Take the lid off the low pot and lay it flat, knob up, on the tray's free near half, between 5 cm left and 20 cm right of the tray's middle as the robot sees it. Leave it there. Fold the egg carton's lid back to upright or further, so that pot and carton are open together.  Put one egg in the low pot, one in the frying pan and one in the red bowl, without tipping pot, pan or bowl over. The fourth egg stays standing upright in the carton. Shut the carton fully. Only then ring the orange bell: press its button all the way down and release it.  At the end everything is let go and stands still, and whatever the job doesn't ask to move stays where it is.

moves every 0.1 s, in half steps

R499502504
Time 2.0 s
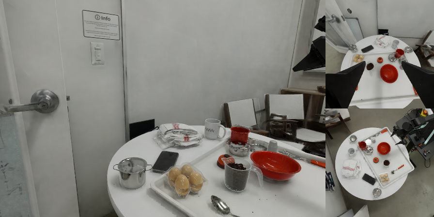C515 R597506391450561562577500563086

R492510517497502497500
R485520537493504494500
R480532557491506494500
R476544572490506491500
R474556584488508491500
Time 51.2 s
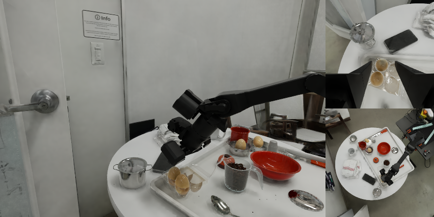C515 R510580392458581540569500573054

R494506492
R502496509
hold
R499498498
hold
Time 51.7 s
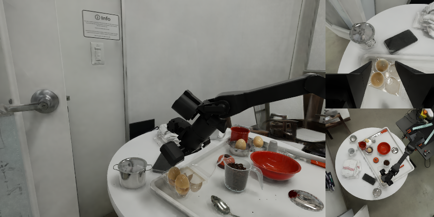C515 R510580393458581541569499572054

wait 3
R499510498500500500495
R498520500500500500495
R500526500498500500494
R500526500
R498526500
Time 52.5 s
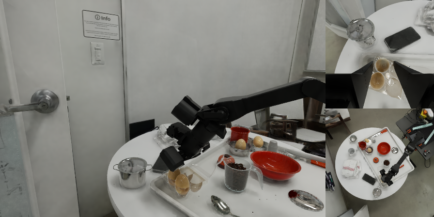C515 R510584392458581541569500572047

R498526500
R500526500
R500524502
R500522500
R500516500
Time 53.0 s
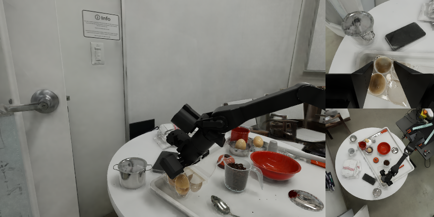C515 R510590392458581541569500572047

R500510500500500500495
R500504500500500500495
R500502500500500500491
R500500500500500500491
R500500500500500500495
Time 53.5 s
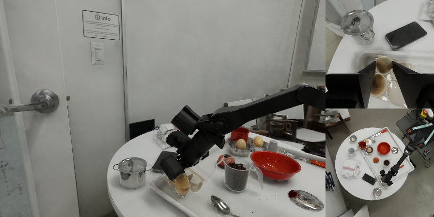C515 R510591392458581541569500572036

R500500500500500500491
R500502500500500500495
R500500500500500500495
R500490498500500500495
R500478500500500500505
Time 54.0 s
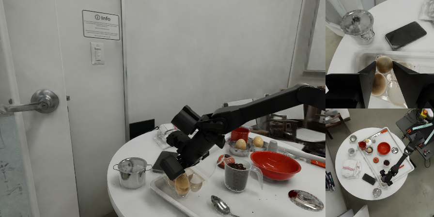C515 R510590392458581541569500572035

R502472500
R500470500
R500470500
R500470500
R500470500
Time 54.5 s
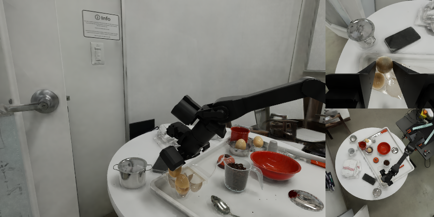C515 R510583392458581541569500572035

R500472500
R500482500
R500492500
hold
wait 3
R505494503
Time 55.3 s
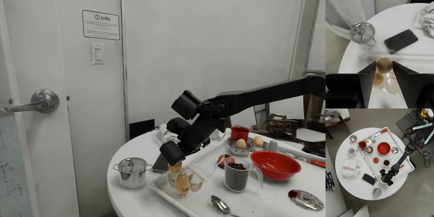C515 R510580393458581541569500572035

R523474514
R549450528502504500500
R573424538503506503500
R593412539503508503500
R609410533501508502500
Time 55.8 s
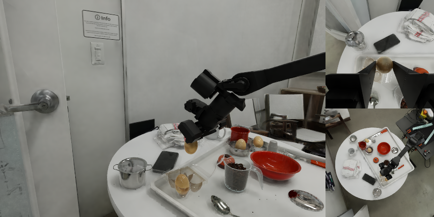C515 R526564400459580544573500568035

R621418525502508500500
R626428516502508500500
R618442504501506502500
R604456496503506503500
R581472495
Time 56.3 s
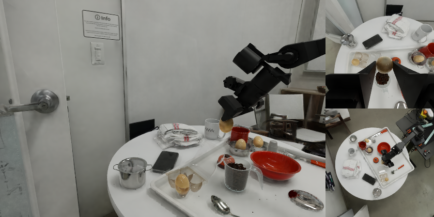C515 R554547403460578548577500564035

R550486496
R521494499
R504498499
hold
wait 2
R518518511499504498500
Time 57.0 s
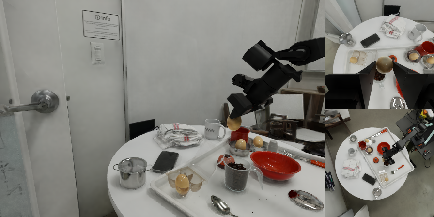C515 R559546403461578548578500563035

R565562536492510490500
R628616560484518482500
R671650558478520480500
R685652534476520482500
R663626508477518486500
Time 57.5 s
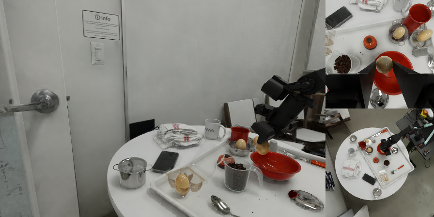C515 R595575413479589539586498551035

R606578495483512494500
R543532494492506498500
R507504498
R498500500
hold
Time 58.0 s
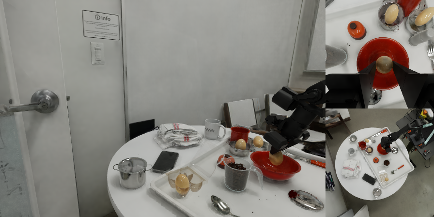C515 R604582411482592535588499548035

hold
R500508502
R500520500
R500526500
R500528500
R500526500
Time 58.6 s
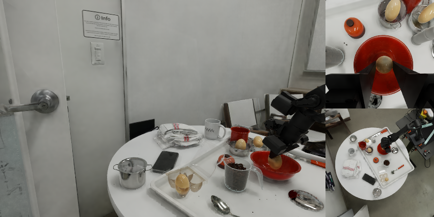C515 R604587411481592535588499548035

R500524500
R500514500
R500512500
R500512500
R500510498500500500521
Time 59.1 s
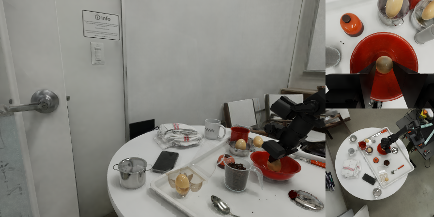C515 R604590411481592535588499548038

R500504500500500500521
R500500500500500500514
hold
hold
hold
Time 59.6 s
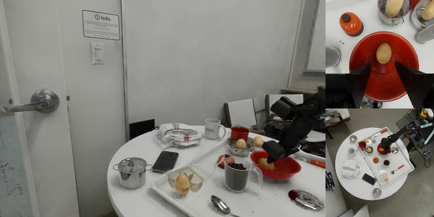C515 R604590411481592535588499548054

hold
hold
R500488500500500500509
R500476500500500500509
R500470500500500500514
R500470500500500500508
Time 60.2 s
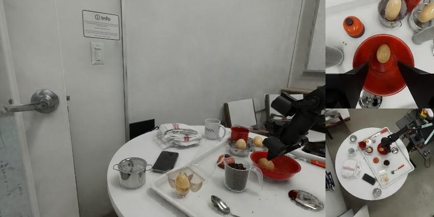C515 R604586411482592535588499548069

R500470500500500500514
R500470500502500500508
R500482500502500500506
R500494500
hold
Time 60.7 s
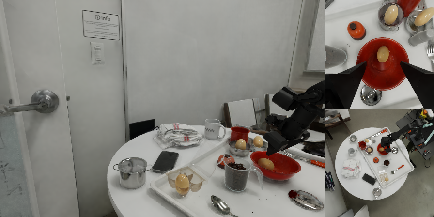C515 R604582411481592536588499548080

hold
R484496496502498500500
R445484489509494504500
R394468472518492511500
R353452452524488518500
R336444428525488525500
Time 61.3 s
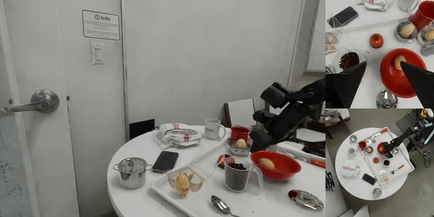C515 R581575404471584546584500554080

R338440405522486528500
R356440397518488529500
R387448407512490526500
R433468438506494518500
R475486475502498509500
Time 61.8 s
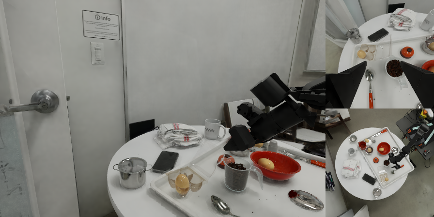C515 R553563385452571552579509561080

R497498497
hold
hold
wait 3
R495510505
R490520508
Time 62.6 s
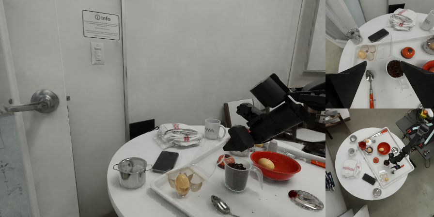C515 R553565385452570552579509561080

R486524509
R486522509
R485522511
R485522511
R486524509
